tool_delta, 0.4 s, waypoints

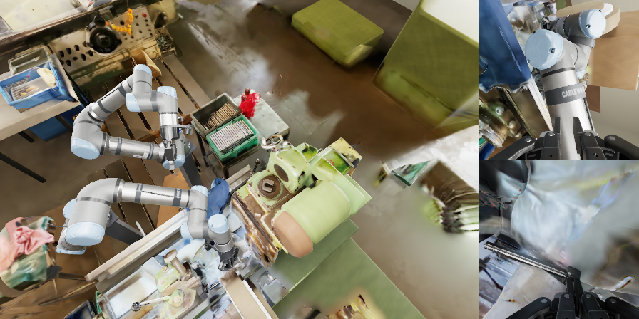R -48 1286 93, 14 87 -48, 56 32 76, 6. L -286 971 458, 5 50 -87, 8 -87 -49, 18. Camera 1599, -1 89 45, 100 1 0

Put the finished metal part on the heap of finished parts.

R504499489501500503494 L500500500500500500500
